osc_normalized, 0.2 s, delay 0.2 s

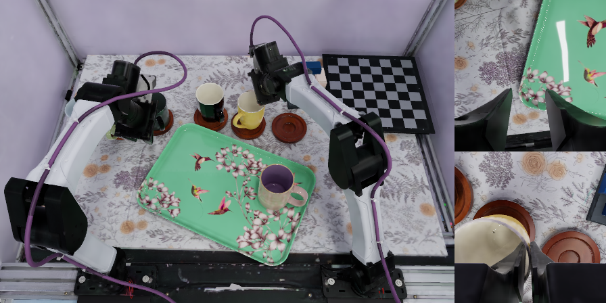R 498 -70 112, 59 19 -78, 32 -95 1, 7. L 325 246 172, 40 -8 -91, -18 -98 0, 35. Camera -176 4 948, 51 3 -86, 1 -100 -2

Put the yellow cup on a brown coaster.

[-0.002, 0.006, 0.001, 0.008, -0.008, 0.002, 1.00, 0.000, 0.000, 0.000, 0.000, 0.000, 0.000, 0.18]
